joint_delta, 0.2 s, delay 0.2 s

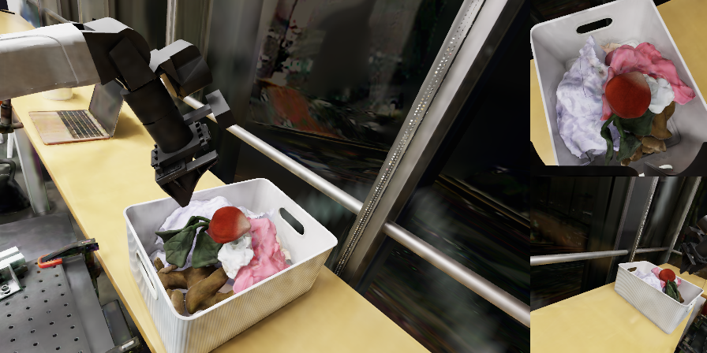R joints 2 122 138 -74 10 19, 473 2 256, 53 -16 -83, -33 -95 -2, 58. Camera 281 -387 560, 62 62 -49, 77 -60 22

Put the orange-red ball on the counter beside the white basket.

R503510494489511507499
